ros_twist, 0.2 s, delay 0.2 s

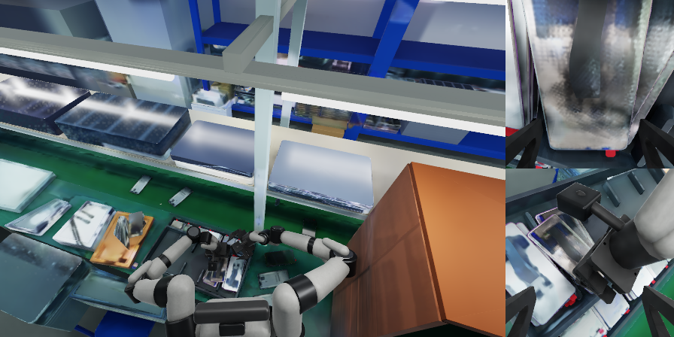R 328 31 206, -13 71 -70, 79 50 36, 88. L 350 108 71, -5 -14 -99, 11 98 -15, 81. Camera -104 -43 1264, 67 -3 -74, -4 -100 0

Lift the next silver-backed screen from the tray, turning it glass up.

right_twist: {linear: {x: 0.000, y: 0.000, z: 0.000}, angular: {x: 0.00, y: 0.00, z: 0.00}}
right_gripper: {position: 0.090}
left_twist: {linear: {x: 0.000, y: 0.000, z: -0.012}, angular: {x: 0.00, y: 0.00, z: 0.00}}
left_gripper: {position: 0.083}
